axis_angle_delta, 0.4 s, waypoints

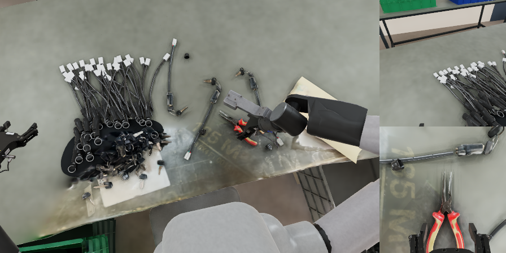R 355 -215 37, 26 17 -95, 67 -74 5, 70. L 467 441 201, 76 -28 -59, -35 -94 0, 70. Camera 119 39 997, 28 -7 -96, -25 -97 0

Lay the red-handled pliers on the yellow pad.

right position: 0.3 0.3 -1.6; rotation: 0.44 0.72 -0.53 0.5
